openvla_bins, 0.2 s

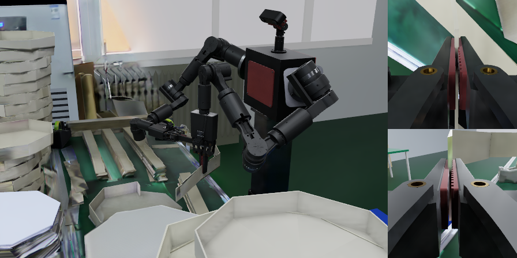R -17 47 1932, 75 22 -62, -66 26 -71, 2. L 35 147 1620, 0 94 35, -84 -19 51, 2. Camera 920, 0 -94 -34

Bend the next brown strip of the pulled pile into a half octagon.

128 128 128 128 124 127 0 120 126 133 127 143 134 0
